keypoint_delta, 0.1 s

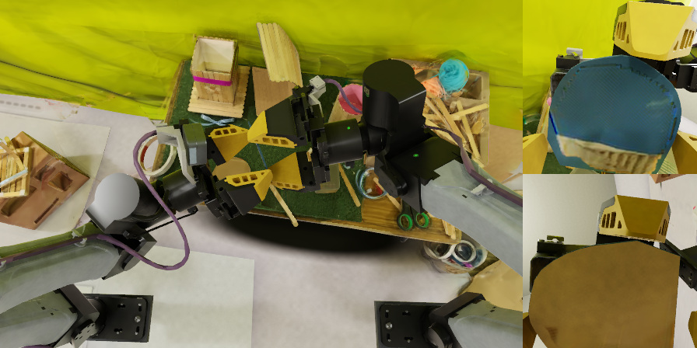R -8 486 175, -98 14 -13, 17 96 -23, 93. L -22 497 180, 90 -14 40, 32 -41 -85, 78. Camera 710, -2 96 29, 100 2 0

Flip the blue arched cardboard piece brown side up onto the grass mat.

R501495501500500509498501513 L501500499495507512508493482
